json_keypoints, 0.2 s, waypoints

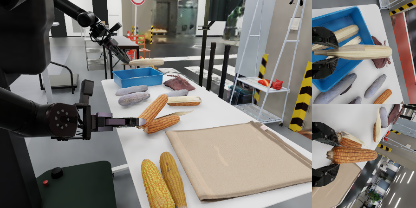R 322 -249 79, 94 23 -27, 33 -82 46, 43. L 390 432 148, 63 -26 -73, -38 -92 0, 24. Camera 189 -874 426, 26 88 -40, 96 -28 0
{"right": {"points": [209.9, -276.4, 111.3, 311.7, -222.9, 64.7, 332.7, -274.5, 93.6]}, "left": {"points": [314.4, 463.5, 235.9, 381.9, 411.7, 148.4, 398.7, 452.0, 148.4]}}

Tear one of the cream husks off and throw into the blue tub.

{"right": {"points": [191.2, -284.1, 119.8, 294.0, -243.1, 66.5, 308.0, -290.7, 82.4]}, "left": {"points": [290.0, 488.7, 184.7, 365.9, 445.2, 100.1, 377.6, 483.9, 100.4]}}
